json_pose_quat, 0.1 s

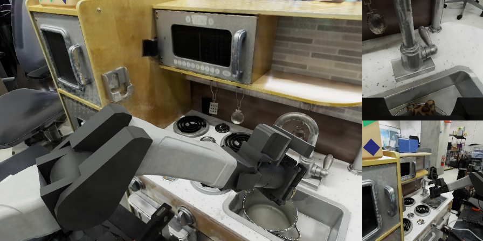R 651 -221 27, 77 -27 -58, -32 -95 1, 30. Camera 199 -322 515, 62 57 -54, 65 -76 -6
{"arm": {"position": [0.651, -0.221, 0.027], "rotation": [0.080, 0.876, -0.142, 0.454], "gripper": 0.030}}

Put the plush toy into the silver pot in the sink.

{"arm": {"position": [0.635, -0.215, -0.012], "rotation": [0.071, 0.892, -0.147, 0.421], "gripper": 0.024}}
